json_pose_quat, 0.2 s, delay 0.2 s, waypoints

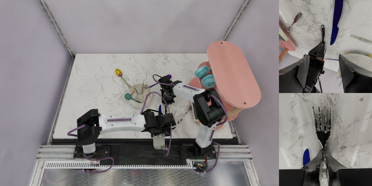R 309 -145 16, 25 1 -97, 1 -100 0, 7. L 148 -97 124, 21 -34 -92, -1 94 -35, 56. Camera -144 24 956, 50 1 -87, 0 -100 -1
{"right": {"position": [0.309, -0.145, 0.016], "rotation": [0.002, -0.992, -0.005, -0.125], "gripper": 0.007}, "left": {"position": [0.148, -0.097, 0.124], "rotation": [0.102, -0.024, 0.979, -0.175], "gripper": 0.056}}

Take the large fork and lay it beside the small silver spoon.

{"right": {"position": [0.273, -0.152, 0.074], "rotation": [-0.099, -0.989, 0.017, -0.113], "gripper": 0.000}, "left": {"position": [0.147, -0.097, 0.124], "gripper": 0.057}}
